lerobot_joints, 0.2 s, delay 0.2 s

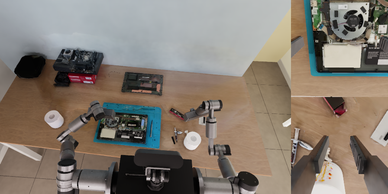R joints 146 -88 -96 -77 9 122 -13, 485 -268 121, 20 3 -98, 36 -93 5, 28. L joints -128 -64 136 -117 -40 113 -55, 442 343 139, 20 0 -98, -4 -100 -1, 92. Camera -107 33 1277, 55 3 -83, 6 -100 0
{"right_j1.pos": 146.5, "right_j2.pos": -88.0, "right_j3.pos": -96.5, "right_j4.pos": -77.3, "right_j5.pos": 9.0, "right_j6.pos": 121.8, "right_j7.pos": -13.0, "right_grip.pos": 31, "left_j1.pos": -128.0, "left_j2.pos": -64.3, "left_j3.pos": 135.5, "left_j4.pos": -116.5, "left_j5.pos": -40.1, "left_j6.pos": 113.3, "left_j7.pos": -54.6, "left_grip.pos": 100}

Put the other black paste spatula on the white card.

{"right_j1.pos": 129.0, "right_j2.pos": -106.1, "right_j3.pos": -91.0, "right_j4.pos": -87.4, "right_j5.pos": -12.1, "right_j6.pos": 115.2, "right_j7.pos": -17.7, "right_grip.pos": 31, "left_j1.pos": -127.3, "left_j2.pos": -64.2, "left_j3.pos": 135.7, "left_j4.pos": -116.5, "left_j5.pos": -39.9, "left_j6.pos": 113.2, "left_j7.pos": -54.7, "left_grip.pos": 100}
